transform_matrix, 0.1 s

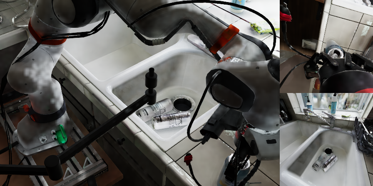R 276 -609 96, -5 4 -100, 96 29 -4, 64. Camera -201 -838 832, 42 58 -70, 81 -58 0
matrix: -0.286 0.957 -0.050 0.276 0.957 0.288 0.040 -0.609 0.052 -0.037 -0.998 0.096; gripper: 0.064

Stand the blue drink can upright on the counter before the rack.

matrix: -0.288 0.958 -0.010 0.284 0.957 0.288 0.034 -0.617 0.036 0.000 -0.999 0.085
